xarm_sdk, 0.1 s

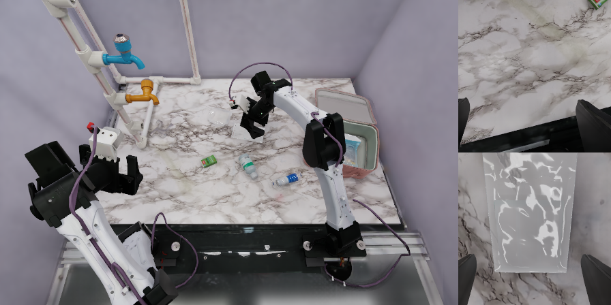R 457 -67 51, 8 42 -91, 97 -22 -1, 89. L 161 326 263, 74 -20 -64, -26 -97 1, 89. Camera -110 44 852, 49 -1 -87, -1 -100 0
right.set_servo_cartesian([457.1, -66.8, 51.4, -179.1, -25.1, 76.6])
right.set_gripper_position(847)
left.set_servo_cartesian([160.9, 326.0, 263.4, 179.5, -49.9, -14.5])
left.set_gripper_position(850)

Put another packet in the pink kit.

right.set_servo_cartesian([460.0, -67.8, 48.9, -179.5, -25.1, 76.3])
right.set_gripper_position(846)
left.set_servo_cartesian([160.9, 325.9, 263.6, 179.5, -50.0, -14.6])
